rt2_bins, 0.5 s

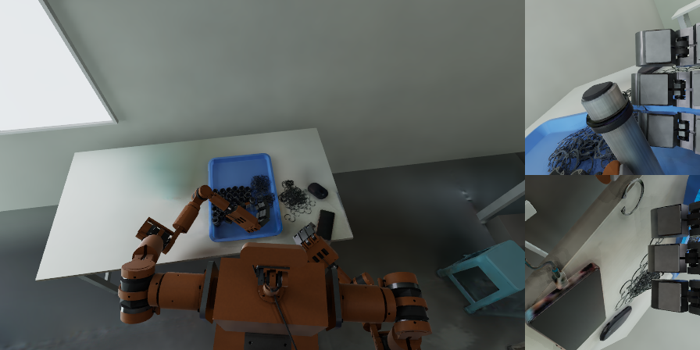R 358 -175 15, 53 -3 -85, -84 9 -53, 51, tips -132 -50 134, -151 -109 132, -128 -137 130, -104 -162 117. L 541 105 66, 98 -17 -10, -15 -97 20, 26, tips -135 63 125, -126 99 122, -98 121 122, -74 144 110. Camera -166 12 1399, 56 4 -83, 6 -100 0

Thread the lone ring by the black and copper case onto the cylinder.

0 129 128 126 128 128 128 144 128 128 128 128 128 128 128 128 128 128 128 128 128 128 128 128 128 128 201 128 128 128 128 128 128 128 128 128 128 128 128
